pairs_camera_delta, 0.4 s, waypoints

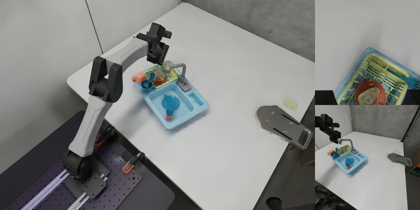R 3 -213 967, 26 -5 96, 90 36 -23, 34. Camera 897, 0 -54 -84

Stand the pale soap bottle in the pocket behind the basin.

position x=+4 y=+19 z=+42 rotation rx=+0.0 ry=+0.3 rz=-0.1 grip=+2
